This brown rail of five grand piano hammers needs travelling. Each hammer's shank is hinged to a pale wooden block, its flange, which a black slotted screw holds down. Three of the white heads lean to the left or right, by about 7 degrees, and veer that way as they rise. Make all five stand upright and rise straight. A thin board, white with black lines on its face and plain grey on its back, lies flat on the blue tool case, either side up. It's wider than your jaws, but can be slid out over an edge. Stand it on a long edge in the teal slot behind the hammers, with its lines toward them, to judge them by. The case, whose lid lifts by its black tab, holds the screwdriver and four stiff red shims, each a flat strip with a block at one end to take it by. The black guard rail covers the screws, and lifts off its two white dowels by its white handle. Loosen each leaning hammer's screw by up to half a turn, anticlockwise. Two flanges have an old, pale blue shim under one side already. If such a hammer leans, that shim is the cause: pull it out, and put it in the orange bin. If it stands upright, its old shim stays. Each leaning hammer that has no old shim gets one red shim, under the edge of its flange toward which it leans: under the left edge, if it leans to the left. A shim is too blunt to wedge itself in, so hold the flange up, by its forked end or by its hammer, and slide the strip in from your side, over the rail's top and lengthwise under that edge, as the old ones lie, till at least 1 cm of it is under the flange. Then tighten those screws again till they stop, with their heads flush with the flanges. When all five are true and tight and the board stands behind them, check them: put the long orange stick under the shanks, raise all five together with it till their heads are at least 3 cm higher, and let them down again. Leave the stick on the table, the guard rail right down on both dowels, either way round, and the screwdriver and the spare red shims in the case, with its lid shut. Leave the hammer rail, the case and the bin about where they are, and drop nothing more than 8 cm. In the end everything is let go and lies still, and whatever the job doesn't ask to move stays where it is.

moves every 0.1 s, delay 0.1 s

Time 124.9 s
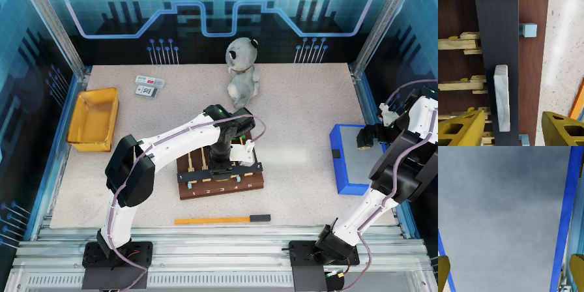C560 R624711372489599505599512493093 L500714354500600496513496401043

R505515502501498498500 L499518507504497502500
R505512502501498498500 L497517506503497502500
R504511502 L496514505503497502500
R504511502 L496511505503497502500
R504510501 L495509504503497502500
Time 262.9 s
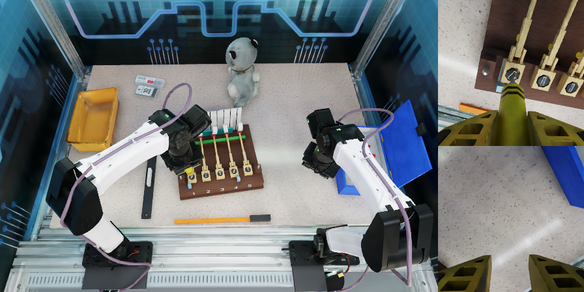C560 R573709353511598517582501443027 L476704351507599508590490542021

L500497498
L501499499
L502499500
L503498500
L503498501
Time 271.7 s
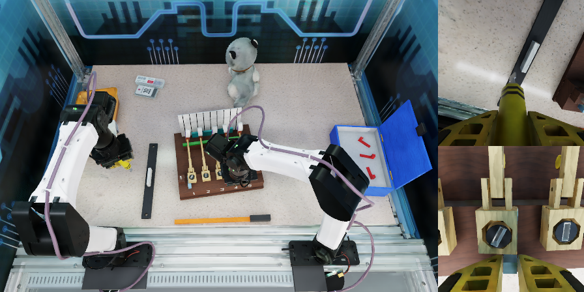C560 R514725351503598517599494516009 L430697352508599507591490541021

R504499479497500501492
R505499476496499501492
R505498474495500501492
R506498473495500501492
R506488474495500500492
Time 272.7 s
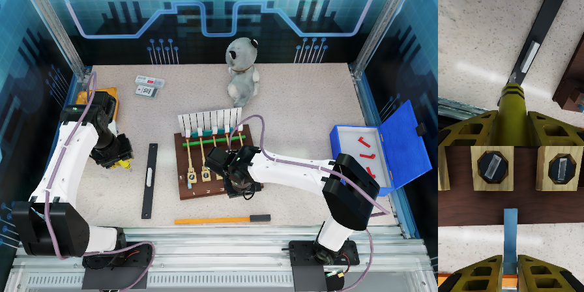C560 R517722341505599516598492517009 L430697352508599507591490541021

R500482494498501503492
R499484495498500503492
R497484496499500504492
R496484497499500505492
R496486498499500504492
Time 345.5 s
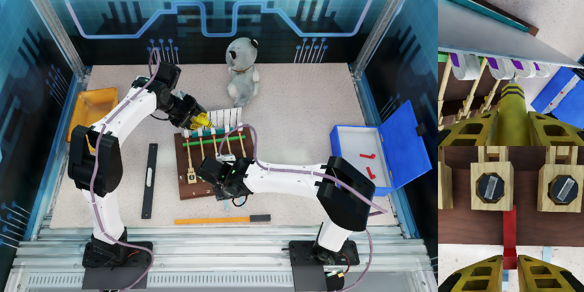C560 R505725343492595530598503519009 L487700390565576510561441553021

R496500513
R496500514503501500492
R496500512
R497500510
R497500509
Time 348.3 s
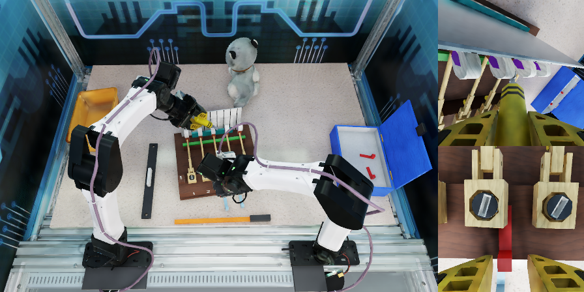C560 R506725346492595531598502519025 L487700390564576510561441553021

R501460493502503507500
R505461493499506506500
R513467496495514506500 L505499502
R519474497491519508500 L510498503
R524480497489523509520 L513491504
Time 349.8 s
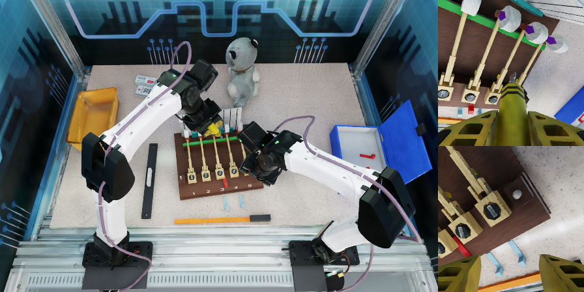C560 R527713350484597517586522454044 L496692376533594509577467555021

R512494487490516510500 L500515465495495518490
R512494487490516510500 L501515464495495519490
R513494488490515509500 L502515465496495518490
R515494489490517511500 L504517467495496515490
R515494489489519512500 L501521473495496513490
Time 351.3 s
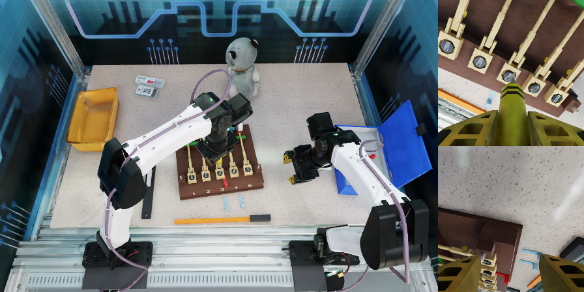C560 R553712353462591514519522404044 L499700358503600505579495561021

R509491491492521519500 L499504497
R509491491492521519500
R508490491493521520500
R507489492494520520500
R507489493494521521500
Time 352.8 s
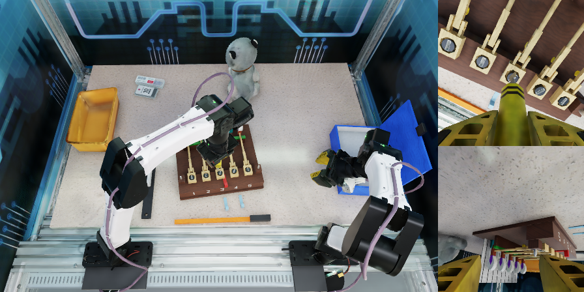C560 R572711355446576535455508411044 L499702357501600503579497561021

R493493495497507513500
R489493495497504512500
R487493495497503511500
R487493495497502510500
R488494495497502510500
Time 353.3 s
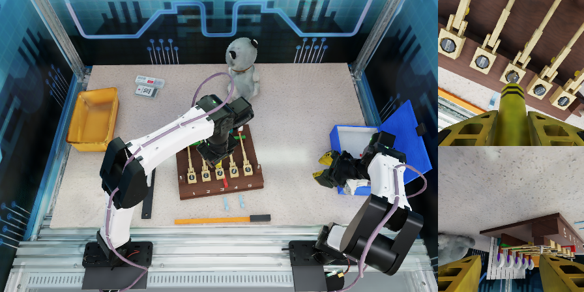C560 R574711355445575537450506414044 L499702357501600503579497561021

R488494495498502509500
R489495495498501508500
R492496496498501506500
R495496497499500503500
R497497499
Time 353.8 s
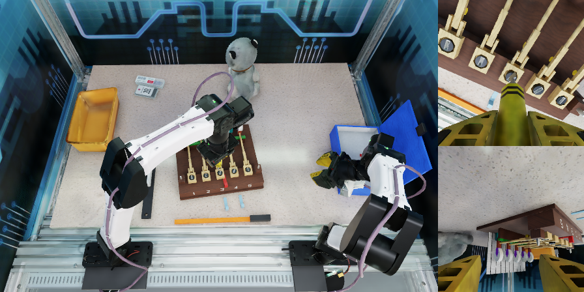C560 R572710354440571536448500414044 L499702357502600504579496561021

R499498500
hold
R501499501
R501498501
R501498501
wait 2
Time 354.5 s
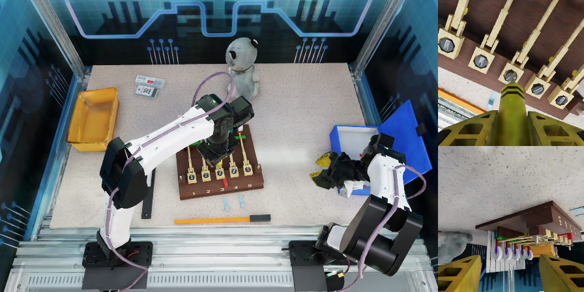C560 R571709354439571536448499415044 L499702357502600504579496561021

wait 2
L500502498
L501503497
L502505496
L502506495
L503507494
L503508494
L502508494
L501507496
L501506497
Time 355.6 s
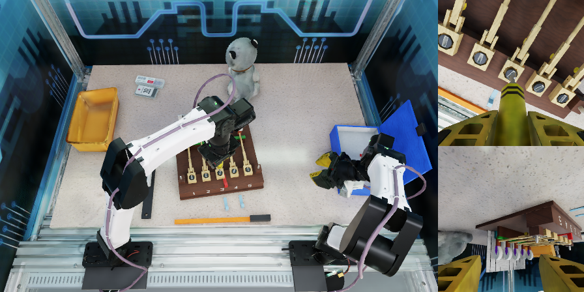C560 R571709354440571537448499415044 L500702356502600503579497561021

L501506497
L501506497
L500504498
hold
hold
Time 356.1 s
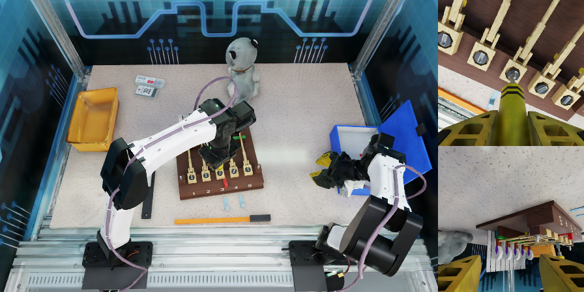C560 R571709354440571537448500415044 L500704355501600503579497561021

hold
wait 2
L500499499
L500500499
L500501499
L500501499
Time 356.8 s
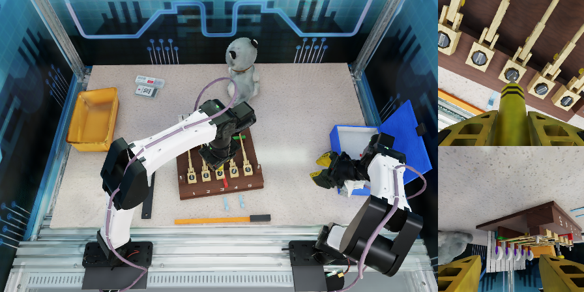C560 R571709354440571537448500415044 L500705355501600503579497561021

L500502499
L500503500
hold
hold
hold
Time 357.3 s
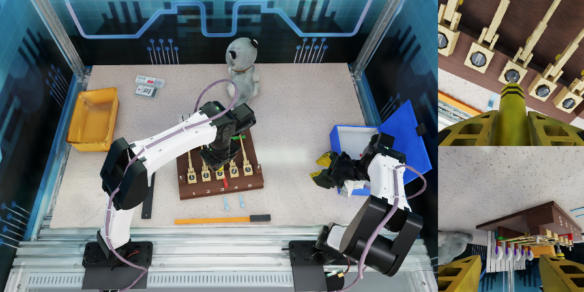C560 R571709354440571537448500415044 L500706355501600503579497561021

hold
L500501500500508500490
L500502500500516500490
L500502500501538501490
L500502500502556502490
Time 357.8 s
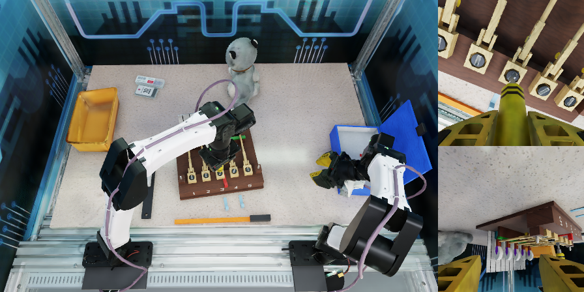C560 R571709354440571537448500415044 L500706355502600503583497556021

L500502500502569503490
L500502500502576503490
L501502500502566503490
L501503500501554502490
L501503500502557503490
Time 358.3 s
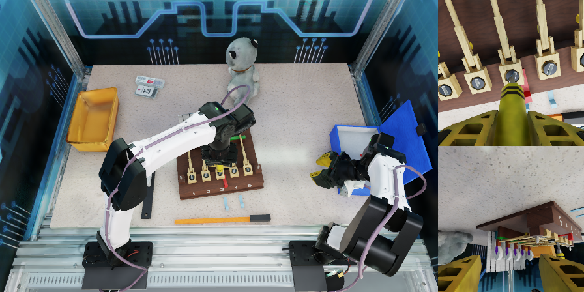C560 R571709354440571537448500415044 L500706355502600503599499487021

L501503500502566503490
L501503500501559502490
L502503500501547502490
L502503500501536501490
L502503501501531501490
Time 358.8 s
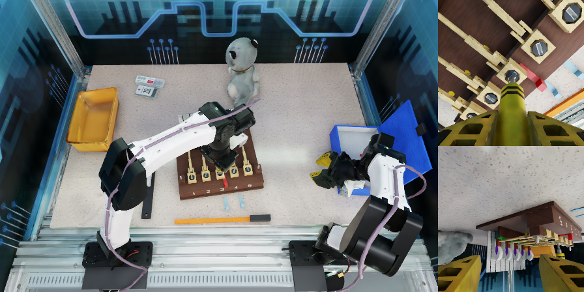C560 R571709354440571537448500415044 L500706355501600504573501432021

L502503500501528501490
L501503500500527501490
L501503500500526502490
L501503500500526502490
L502503500500525501490
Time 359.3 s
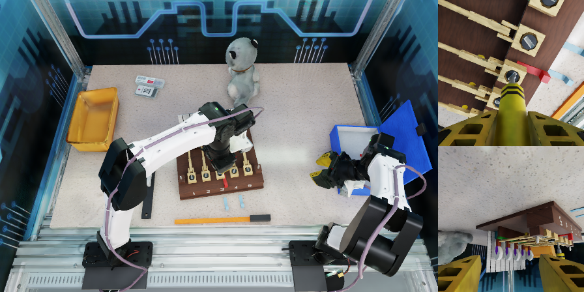C560 R571709354440571537448500415044 L500706355501600504550503414021

L502503500500525501490
L502503500500525501490
L502503500500526501490
L502503500500526501490
L502503500500526501490
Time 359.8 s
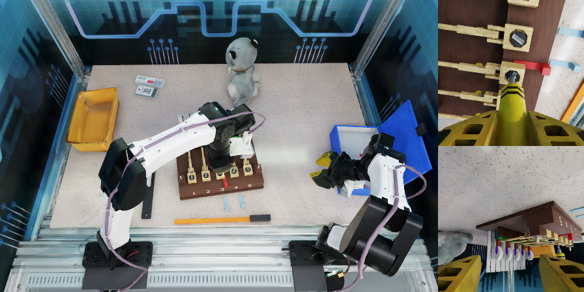C560 R571709354440571537448500415044 L500706355501600504529503404021

L500500500500500500490
L500500500500500500490
hold
hold
hold
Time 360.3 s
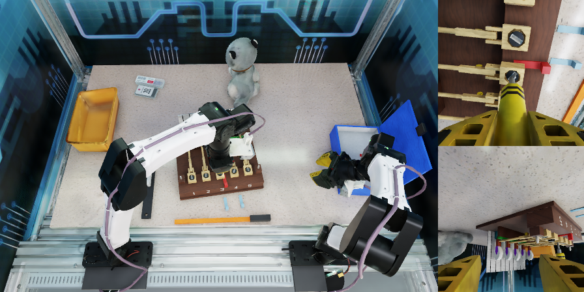C560 R571709354440571537448500415044 L500706355501600504525504403021

L500500500500498500490
L500500500500494500490
L500499500500490499490
L500498500500486499490
L499496499500488498490
L499493499501491498490
L499490499501495498490
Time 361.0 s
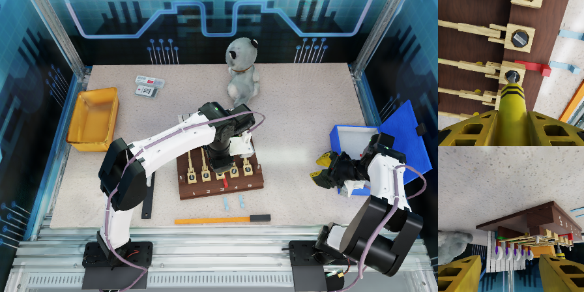C560 R571709354440571537448500415044 L500706355502600504533503406021

L499487499502496497490
L498485498502497497490
L498483498503497496490
L498486499502497497490
L499490499501498498490
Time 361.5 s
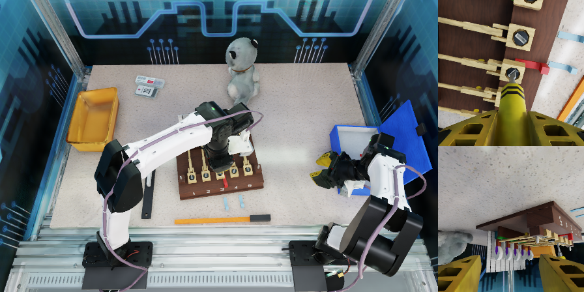C560 R571709354440571537448500415044 L499704355504600506535504406021

L500493500
L500494500
L500494500
L500494500
L500494500
L500494500
L501493500501494499490
L503492500501490498490
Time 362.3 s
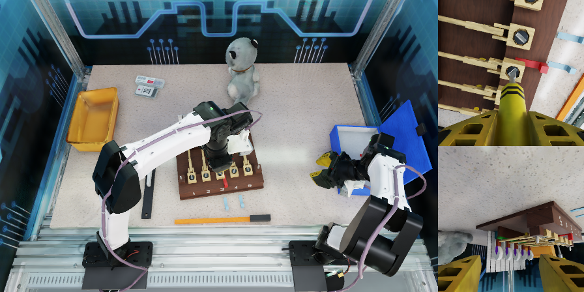C560 R571709354440571537448500415044 L499703355504600506537504407021

L505490501501484498490
L507489501501480498490
L508490502500476498490
L507494502500474499490
L505499502499473500490
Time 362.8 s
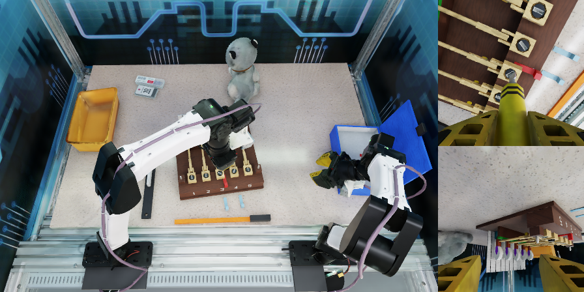C560 R571709354440571537448500415044 L501698355508599509555503417021

L504503503498472500490
L503506504497472501490
L504507505497471501490
L504510505497472501490
L504513505496472501490
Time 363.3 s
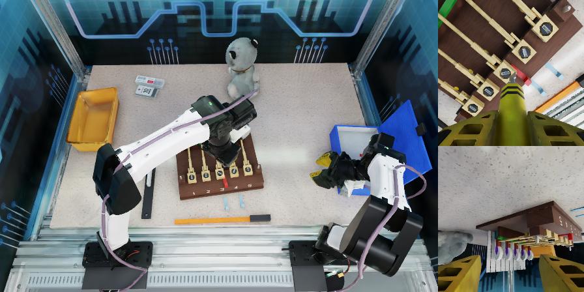C560 R571709354440571537448500415044 L503694354510599510580499439021

L504516505496473502490
L505515505496473502490
L506515505496474501490
L506514505496473501490
L507514505495473501490
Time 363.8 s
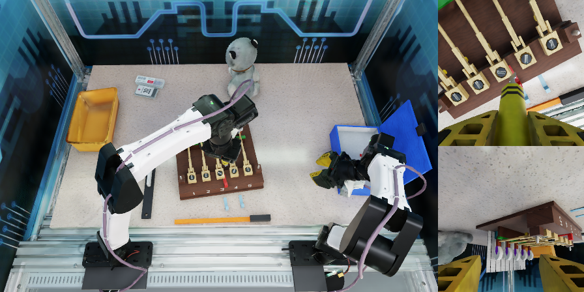C560 R571709354440571537448500415044 L503694355509599510595494468021

L508514505495472501490
L508515505494472501490
L508515504494472501490
L509514503494472501490
L510514503494473501490
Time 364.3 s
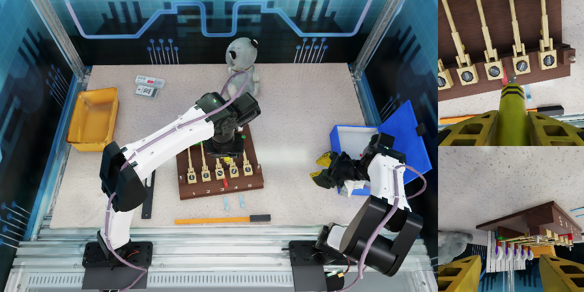C560 R571709354440571537448500415044 L505694356510599510600490502021

L511514502493473501490
L512515501493474501490
L511518500493478502490
L510521499493482503490
L507521499494489504490
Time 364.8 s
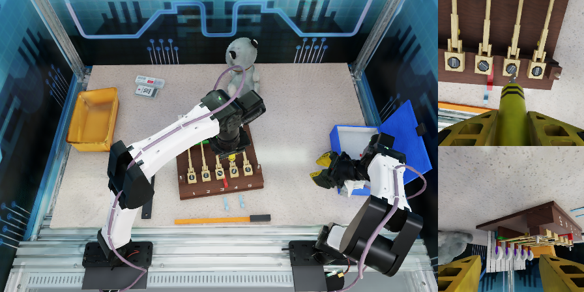C560 R571709354440571537448500415044 L508694357510599510594487532021

L505523499495494504490
L504523499496497505490
L504525499496499505490
L504525499496500505490
L503525500496500505490
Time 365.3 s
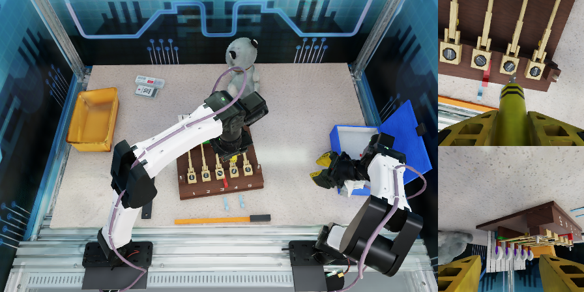C560 R571709354440571537448500415044 L510695357510599509591488540021

L503524501496500505490
L503524501496500505490
L503524501496500505490
L503523500497501504490
L502519500497501504490
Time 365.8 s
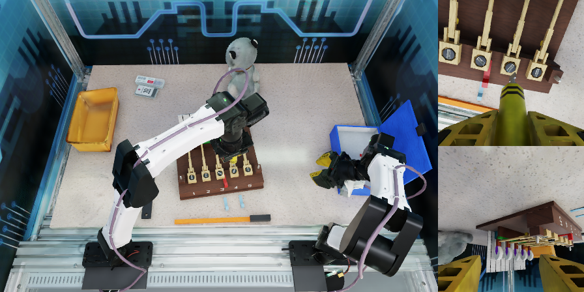C560 R571709354440571537448500415044 L510697357508599507591490540021

L502511500
L502505501
hold
L501498501
L501498501
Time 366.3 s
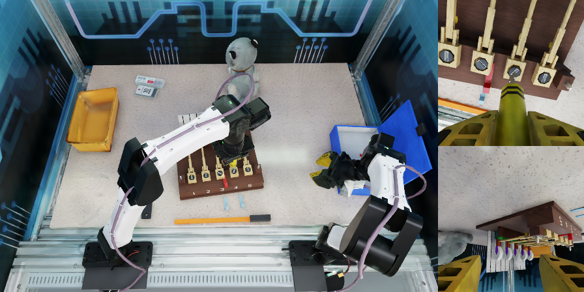C560 R571709354440571537448500415044 L510701357505600505591494540021

L502500500
L503503500
L504505499500500501490
L504507499
L502507499
L501504501
L500501502
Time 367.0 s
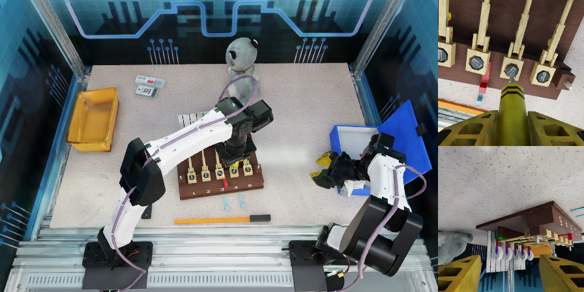C560 R571709354440571537448500415044 L511703356504600504592495539021

hold
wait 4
L499501503500499501490
L499501503
L499500503
L498498502
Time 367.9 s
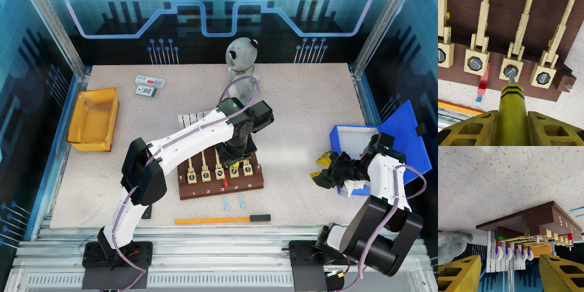C560 R571709354440571537448500415044 L512704356503600504592495540021

L498497502
L498497502
L498497501
L498498501
L498499500
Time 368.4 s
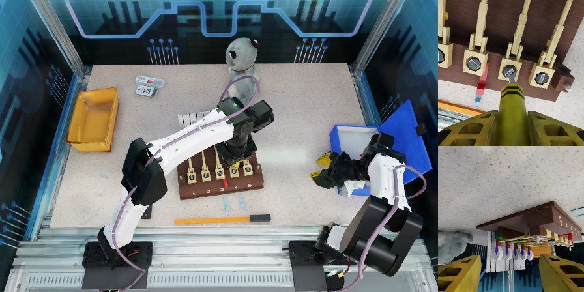C560 R571709354440571537448500415044 L512704356504600504592495540021

L498499500
L498499499
L498500499
L497500500
L496501501
L497501501
L497501501
L497501500
L497501500
L497501501
L497501501
L497501500
L497501500
L497501500
L496502499
L496502499499500501490
L498501499
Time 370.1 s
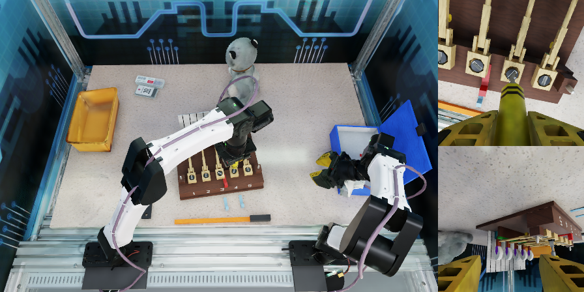C560 R571709354440571537448500415044 L511704357502600504592496540021

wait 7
L500498500
L500498500
L500497500
L501497500
L501496501
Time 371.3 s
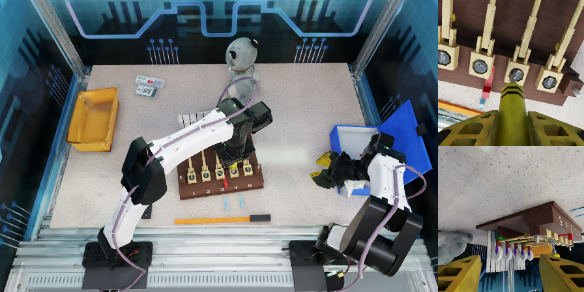C560 R571709354440571537448500415044 L510705356501600503592498540021

L501497500
L504496502
L507495504501500497490
L509494506502500496490
L512493507502500496490
L512493507502500496490
L510495506502500497490
L506501503
L503503501
